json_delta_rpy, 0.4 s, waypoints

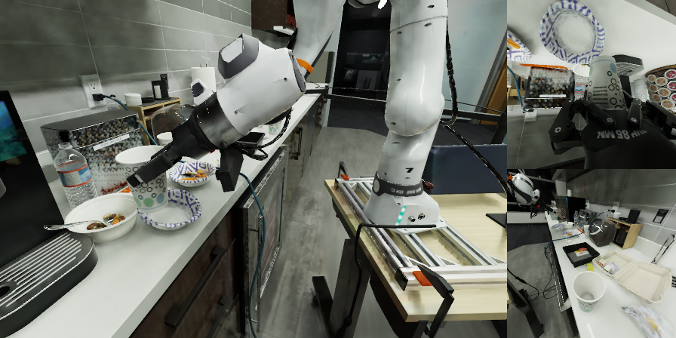R 640 196 171, 83 -6 -55, 9 100 2, 80. Camera 426 613 377, -1 -90 -43, -100 1 0

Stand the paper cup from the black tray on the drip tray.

{"arm": {"position": {"x": 25.2, "y": 60.8, "z": -11.9}, "rotation": {"roll": -1.4, "pitch": 0.3, "yaw": 7.3}}}
